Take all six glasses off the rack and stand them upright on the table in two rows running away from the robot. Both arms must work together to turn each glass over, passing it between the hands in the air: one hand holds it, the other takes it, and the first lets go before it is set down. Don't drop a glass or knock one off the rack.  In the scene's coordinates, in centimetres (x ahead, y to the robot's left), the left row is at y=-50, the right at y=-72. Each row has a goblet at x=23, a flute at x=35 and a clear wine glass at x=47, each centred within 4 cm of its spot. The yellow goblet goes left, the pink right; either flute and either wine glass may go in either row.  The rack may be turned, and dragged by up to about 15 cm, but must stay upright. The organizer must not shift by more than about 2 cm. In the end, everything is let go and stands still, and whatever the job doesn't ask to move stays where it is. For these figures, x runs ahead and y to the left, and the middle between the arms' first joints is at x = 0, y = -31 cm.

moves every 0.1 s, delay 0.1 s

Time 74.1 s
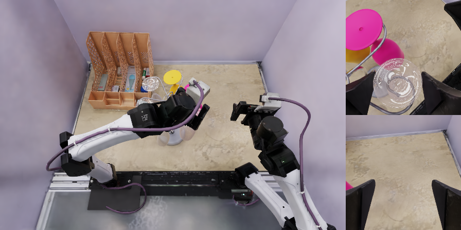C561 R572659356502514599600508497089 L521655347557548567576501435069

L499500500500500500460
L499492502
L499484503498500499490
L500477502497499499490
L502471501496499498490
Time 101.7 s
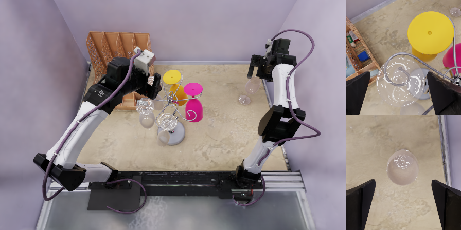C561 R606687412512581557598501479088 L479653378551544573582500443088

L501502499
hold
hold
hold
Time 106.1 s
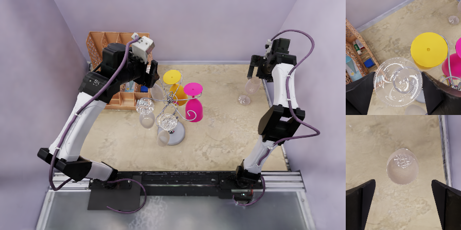C561 R606687412512582556598501479088 L479642382552542574581502442069

hold
L500502500
R502496499 L503504501
R503493499500500501500 L507505501
R502483493502501506500 L510505501
R501475487504502511500 L513504501
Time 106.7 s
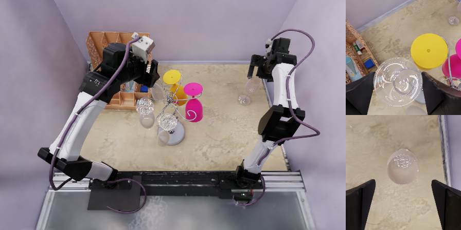C561 R606685413512581558598501479088 L480642383552541575582502442069

R495469477507504520500 L514504499
R488461469509506526500 L515502497
R476448464515507533500 L513499493
R466442460517507537500 L512497491
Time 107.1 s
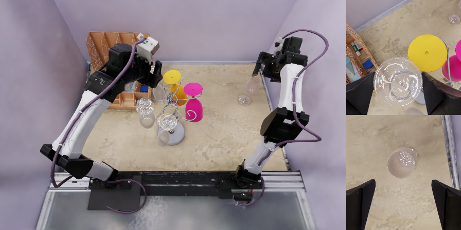C561 R608676408501577564594520473088 L483644383552543574581503441069

R459445459518506542500 L511496487
R458448465518505544500 L511497484
R458452469518504545500 L509497481
R459451472518502545500 L507498478500498498490
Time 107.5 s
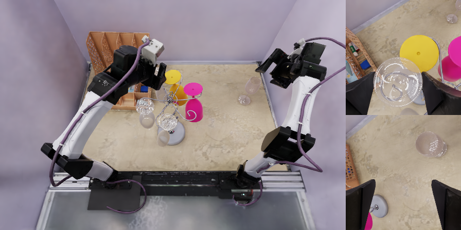C561 R599660396483561577577557472088 L487644381552543574580504441069

R460449473518500544500 L501498475500498498490
R461447472518498544500 L497496474500497497490
R463448471517495542500 L489495475500497497490
R465450470515493541500 L485495477500497497490
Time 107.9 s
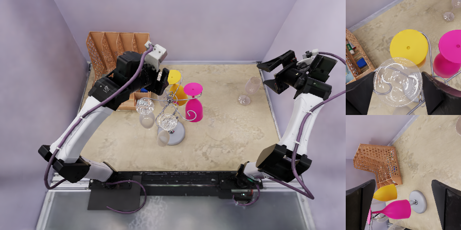C561 R590647387467538586548586481088 L488644375552543574581504441069

R468454470513491538500 L479498480
R471458471511489535500 L476500482
R476466474508489529500 L475502485
R481472478506489524500 L472504489
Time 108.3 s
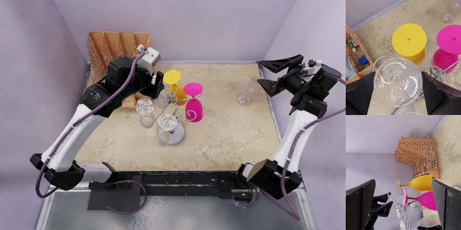C561 R583637380455516588520598492088 L483642371552540576582503442069

R486480483504490517500 L473506494497501501490
R490488487502492513500 L476508496496502502490
R493493491501494509500 L481508499496503502490
R495498492500496507500 L485509499496504502490
